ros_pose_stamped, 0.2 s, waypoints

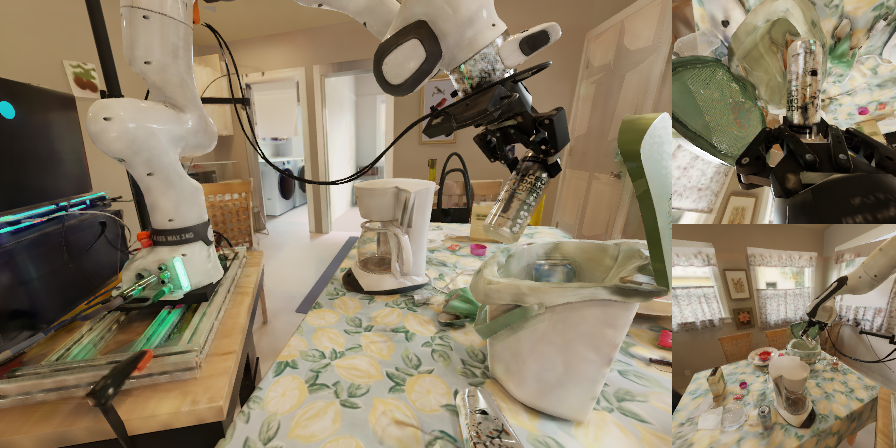R 659 -220 355, 57 -3 -82, -16 98 -15, 56. Camera 268 -629 407, 12 96 -27, 99 -14 -4
pose: {position: {x: 0.6587, y: -0.2198, z: 0.3552}, orientation: {x: -0.098, y: 0.950, z: -0.048, w: 0.292}}
gripper: {position: 0.0557}

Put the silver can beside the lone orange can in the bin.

pose: {position: {x: 0.6760, y: -0.2362, z: 0.3587}, orientation: {x: -0.108, y: 0.943, z: -0.055, w: 0.309}}
gripper: {position: 0.0552}
